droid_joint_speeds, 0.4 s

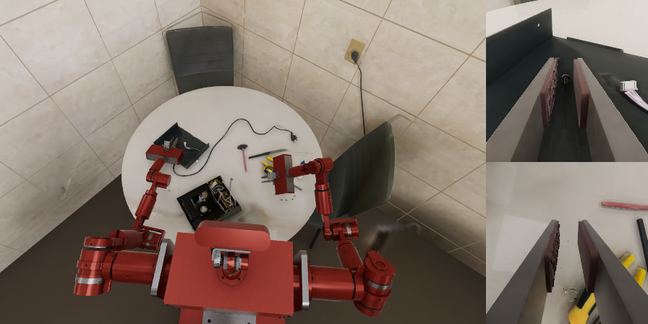R joints 143 -89 -103 -73 42 101 -76, 470 -102 89, 20 54 -82, 94 13 32, 14. L joints -107 -93 97 -74 3 22 -4, 698 374 21, 92 -11 -36, -12 -99 1, 13. Camera -119 -17 1225, 51 2 -86, 7 -100 3

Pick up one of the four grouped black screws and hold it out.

[0.00, 0.00, 0.00, 0.00, 0.00, 0.00, 0.00, 0.85, 0.00, 0.00, 0.00, -0.07, 0.00, 0.08, 0.00, 0.88]
